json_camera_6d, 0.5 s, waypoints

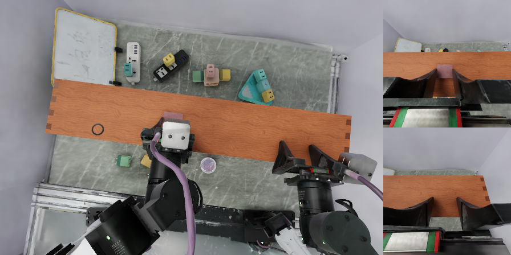R 241 43 466, 10 -91 41, 99 11 0, 66. L -44 -10 465, 7 -91 42, 99 11 5, 44. Camera 853, 1 -7 -100
{"right": {"position": [0.241, 0.043, 0.466], "rotation": [0.043, -0.404, -0.914, 0.994, 0.108, -0.001], "gripper": 0.066}, "left": {"position": [-0.044, -0.010, 0.465], "rotation": [0.093, -0.409, -0.908, 0.993, 0.106, 0.054], "gripper": 0.044}}

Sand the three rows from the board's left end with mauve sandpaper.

{"right": {"position": [0.244, 0.054, 0.493], "rotation": [-0.010, -0.497, -0.868, 0.994, 0.091, -0.064], "gripper": 0.066}, "left": {"position": [-0.120, -0.009, 0.510], "rotation": [0.238, -0.519, -0.821, 0.971, 0.117, 0.207], "gripper": 0.029}}
